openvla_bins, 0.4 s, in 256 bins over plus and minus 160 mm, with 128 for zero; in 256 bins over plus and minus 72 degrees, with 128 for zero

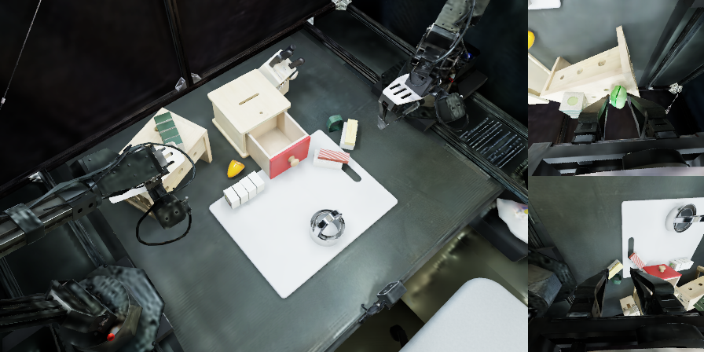R 280 -123 873, -17 61 77, -79 39 -48, 38. L -255 -10 803, -33 7 94, -79 53 -32, 31. Camera 833, 0 -51 -86

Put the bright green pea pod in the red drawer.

128 128 128 128 128 128 169 128 123 119 128 128 128 70
